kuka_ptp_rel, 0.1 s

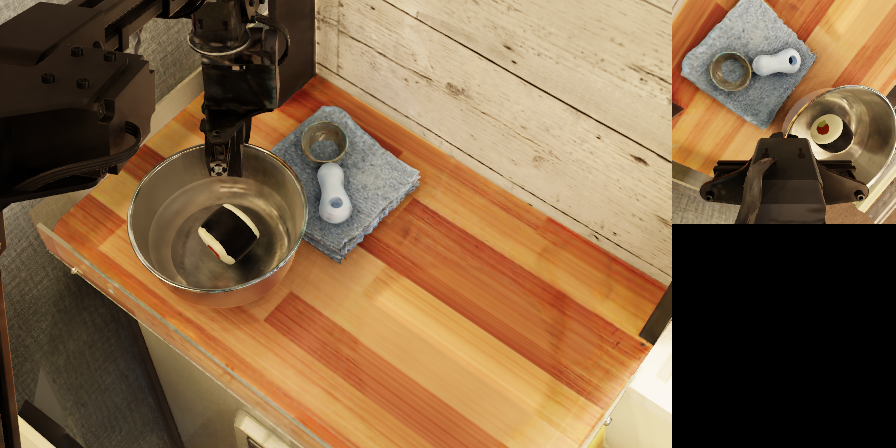R joints 27 26 3 -2 74 81, 299 143 56, -20 -15 -97, -77 -59 25, 4. Camera 22 -169 612, 42 33 -84, 62 -78 0

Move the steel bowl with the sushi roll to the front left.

PTP_REL {A1 0.45, A2 0.74, A3 -0.76, A4 0.56, A5 0.05, A6 1.82}
GRIP(0.0)
